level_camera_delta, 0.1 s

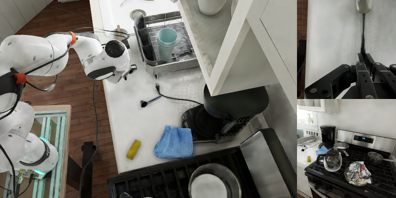R -118 1073 673, 1 96 28, 95 -9 28, 10. Camera 1136, 0 89 45, 100 0 0

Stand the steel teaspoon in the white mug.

R495475509490472493490
